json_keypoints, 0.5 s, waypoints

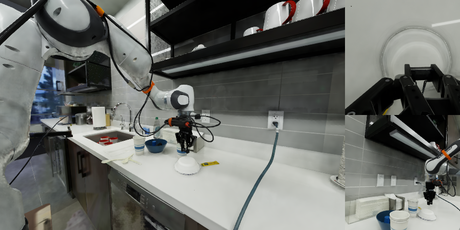R 601 -90 110, -1 -2 -100, 6 100 -2, 32. Camera 111 -438 359, 74 67 -9, 67 -74 0
{"arm": {"points": [602.2, -88.0, 229.6, 599.5, -116.6, 110.2, 602.6, -64.3, 109.1]}}

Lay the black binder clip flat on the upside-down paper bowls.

{"arm": {"points": [608.9, -87.9, 190.2, 607.8, -97.6, 70.2, 608.7, -77.6, 70.3]}}
